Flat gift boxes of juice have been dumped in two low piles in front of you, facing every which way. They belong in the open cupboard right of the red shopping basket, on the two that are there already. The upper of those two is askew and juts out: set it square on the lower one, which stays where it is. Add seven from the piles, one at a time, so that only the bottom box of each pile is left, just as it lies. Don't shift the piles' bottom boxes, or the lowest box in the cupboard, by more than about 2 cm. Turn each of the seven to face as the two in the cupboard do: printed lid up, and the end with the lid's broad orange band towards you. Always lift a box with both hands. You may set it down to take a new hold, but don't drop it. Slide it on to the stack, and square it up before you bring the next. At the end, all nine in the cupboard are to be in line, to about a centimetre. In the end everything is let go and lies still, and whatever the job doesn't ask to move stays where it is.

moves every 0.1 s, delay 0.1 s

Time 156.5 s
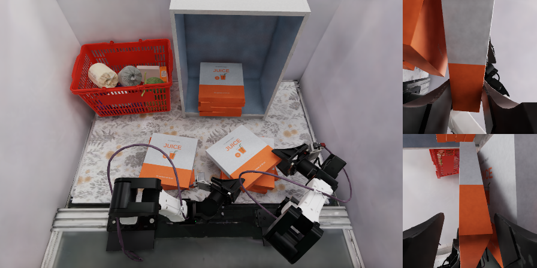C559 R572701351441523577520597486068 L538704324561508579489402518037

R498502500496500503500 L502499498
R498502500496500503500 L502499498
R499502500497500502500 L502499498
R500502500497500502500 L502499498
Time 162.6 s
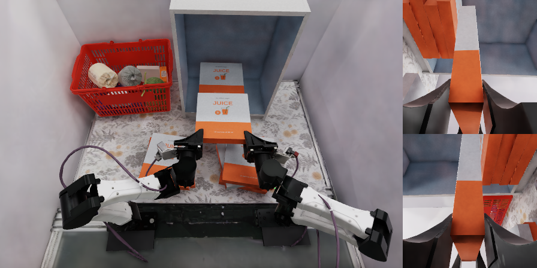C559 R543678361495505600501600495035 L498678362504505600500400505036

R504503501 L502499500
R503503501
R502502500
R501502500
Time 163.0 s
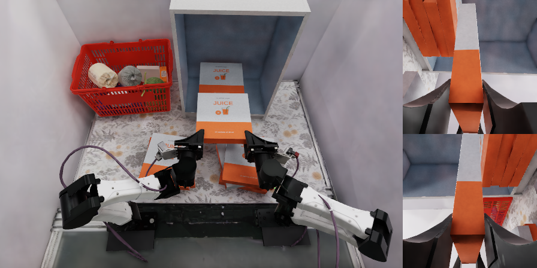C559 R543678361497505600501600495035 L499678362505505600500400505036

R501502500
hold
L498499501
R499502500 L498499501
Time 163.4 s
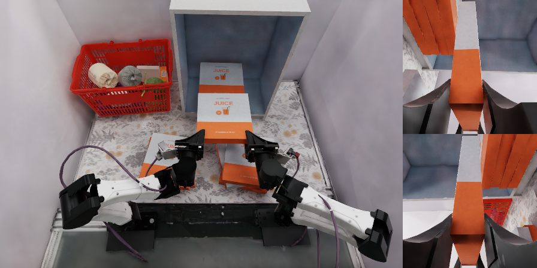C559 R544678361498506600501600494035 L499678362507505600500400505036

R498501499 L498499501
R498501500 L498499500
R498501500 L498499500
R498502499 L498499501
R498501499 L497499501
R499501512501499499490 L502494514501499498490
R499501525501498498490 L508488526503501496490
R499500534502497498490 L513484537504502495490
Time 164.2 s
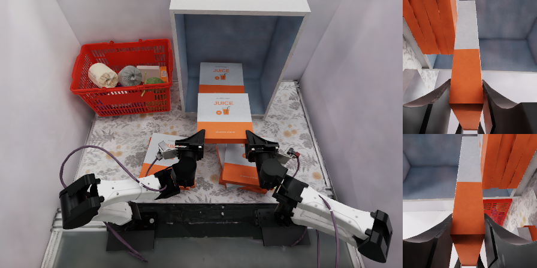C559 R545678363498506600501600494035 L500678362507505600500400505036

R498498540503497498490 L511485545505502495490
R495496541504495498490 L508484546506502495490
R492497540504494498490 L506483545507503495490
R491498541505493498490 L505484546508503495490
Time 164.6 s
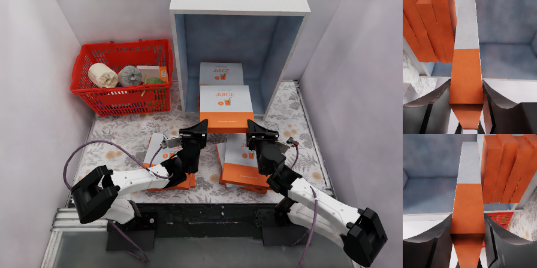C559 R547680378502506600501600494035 L502679377506506600500400505036

R490500541505493498490 L504486547508503495490
R490501537505493498490 L504486543508503495490
R490501537505493498490 L503486543508503496490
R490501538505493498490 L503486544509503496490
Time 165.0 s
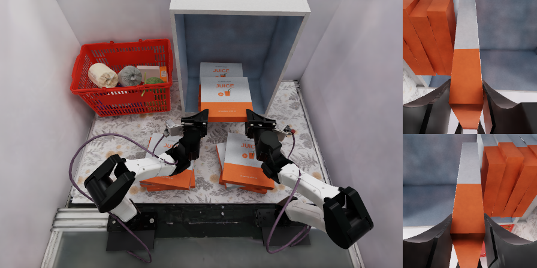C559 R548682391503506600500600494035 L503682390506505600500400505036

R490500535505492498490 L502485541509503496490
R490503534505492498490 L502488540509503496490
R489504528505492498490 L502489535509503496490
R489503526505492498490 L501489532509503496490
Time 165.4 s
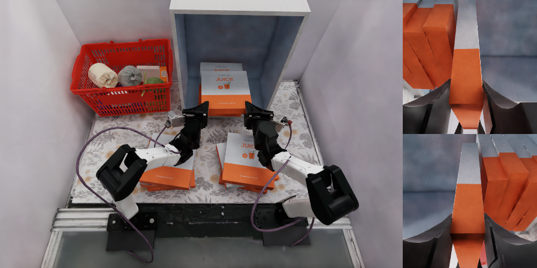C559 R549685403503505600501600495035 L503685402507504600500400504036

R488500516505493498490 L501486522508502496490
R488499510505493499490 L498488516507502497490
R488500506504493499490 L497491512506501498490
R488501507504493499490 L496493513505501498490
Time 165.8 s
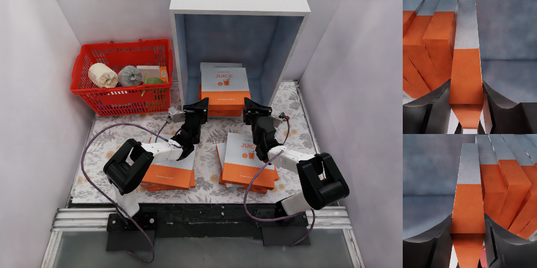C559 R548686407503504600500600496035 L503686406506503600500400503036

R488501507503493500490 L496495513505501498490
R489501506503494500490 L496497512504501499490
R489502505503494500490 L496499511503500499490
R490502505503494500490 L495501511
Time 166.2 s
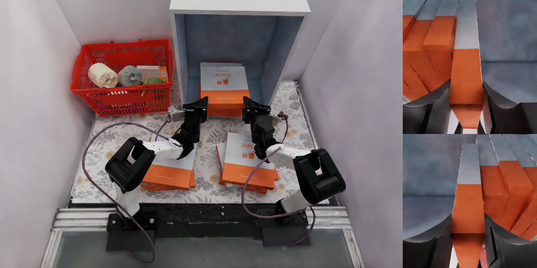C559 R548687410503502600500600498035 L503687408506502600500400502036

R490503506502494501490 L495503511
R490503504502494501490 L495503510
R491502503502494501490 L495502509
R492502501501494500490 L496502508
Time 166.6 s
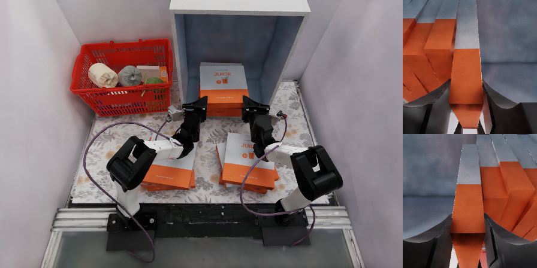C559 R547688411503501600500600499035 L502687409505501600500400501036

R492502500501494500490 L496501507
R492501500501494500490 L496501507
R492501500501494500490 L496501507
R492501500501494500490 L496501506
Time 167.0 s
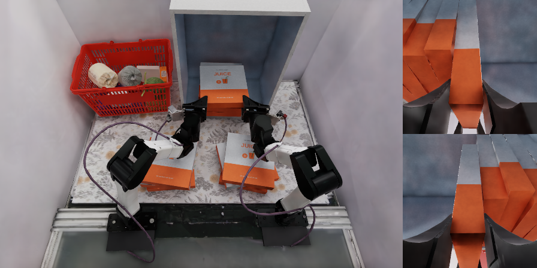C559 R547688411502501600500600499035 L502687410506501600500400501036

R492501499501495500490 L496501505
R492500498501495500490 L496500504
R493500498500496500490 L497500503
R493500497500497500490 L497499502
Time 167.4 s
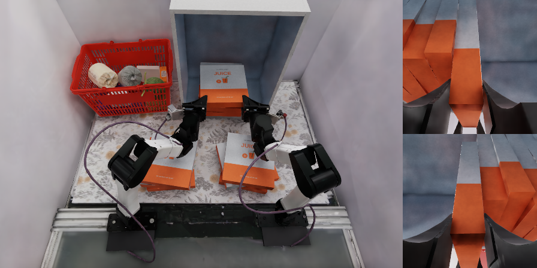C559 R547688412500500600500600500035 L502688411508500600500400500036

R494500497 L497499501
R494500497 L497499501
R494500497 L498499501
R495500498 L498499501
R497500498 L498499501
R498500498 L498499501
R498500499 L498499501
R498500499 L498499501
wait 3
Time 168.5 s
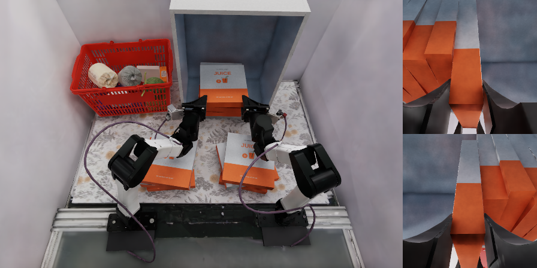C559 R547688412499500600500600500035 L502688411507500600500400500036

R499500499500500500540 L499499500499499501540
R500500499500500500540 L499499500499499501540
R500500499500500500540 L500500500499500501540
R500501499500500500515 L512509493497506504514
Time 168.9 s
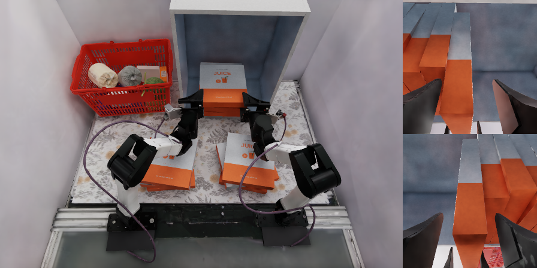C559 R546688412499500600499600500072 L497684414499497600496400497073

R500501499500500500511 L521515489496509506510
R501501499500500500507 L520515489496509506506
L518515490496508506500
R500502500 L512515493496506506500
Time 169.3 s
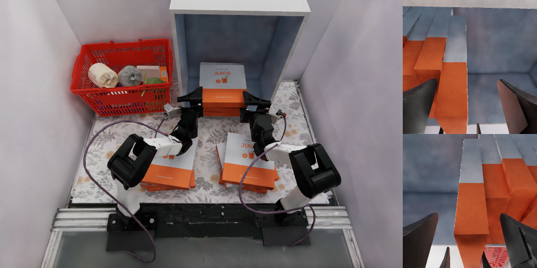C559 R546687412499500600499600500084 L499684413501497600495400497084

R500502500 L505513496496504505500
R501503499495499499500 L501508495494499502500
R502503498492497499500 L499501494492496499500
R503512488490498498500 L497500484494495497500
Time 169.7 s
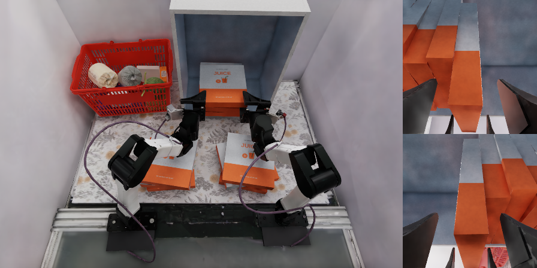C559 R546688411498502600499600498084 L501689411505504600501400504084

R503518480491499497500 L494497478497495495500
R502523480492501497500 L491496480500495495500
R503524480492501497500 L489499481500495496500
R502516483494501498500 L490496483501495496500
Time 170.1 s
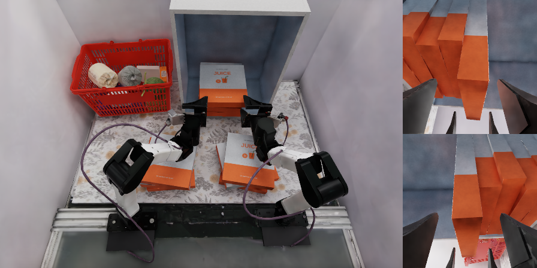C559 R546690406497506600500600494084 L502690405506508600501400507084

R504509483496502499500 L491492483502495495500
R504505489498502499500 L493488489503495494500
R503503493 L494485493504495494500
R503503496499502499500 L494486496504495495500
